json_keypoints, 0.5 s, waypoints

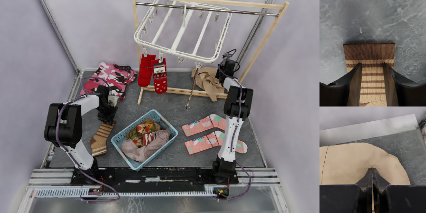R 657 -434 82, 90 -15 -42, -17 -99 -2, 0. L 301 274 24, 21 -8 -98, -33 -94 1, 30. Camera -193 1 891, 57 -2 -82, -1 -100 2
{"right": {"points": [549.3, -416.4, 131.9, 658.7, -424.0, 82.1, 655.4, -443.7, 81.8]}, "left": {"points": [276.4, 284.0, 141.3, 293.1, 250.8, 24.5, 309.5, 298.1, 24.1]}}

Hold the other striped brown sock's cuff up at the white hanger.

{"right": {"points": [550.4, -421.9, 124.7, 659.6, -432.6, 75.0, 655.7, -452.2, 74.8]}, "left": {"points": [271.2, 288.8, 128.1, 288.5, 258.0, 11.3, 303.5, 300.1, 11.0]}}
